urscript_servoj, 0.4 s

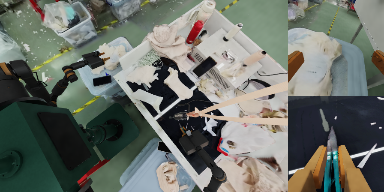R joints 147 -50 33 60 -74 68 -72, 540 -355 467, 17 69 -70, 97 -24 0, 11. L joints -61 -98 110 -145 25 50 -23, 434 422 498, 94 0 -35, 11 -95 28, 72. Camera 368 -141 1228, 14 17 -98, 79 -62 0
servoj([2.5692, -0.8812, 0.5786, 1.0436, -1.2885, 1.1864, -1.2643]) # right
rq_move(215) # right
servoj([-1.0673, -1.7181, 1.9143, -2.5374, 0.4303, 0.8664, -0.3981]) # left
rq_move(0) # left

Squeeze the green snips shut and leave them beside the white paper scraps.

servoj([2.5762, -0.8810, 0.5779, 1.0497, -1.2909, 1.1906, -1.2548]) # right
rq_move(255) # right
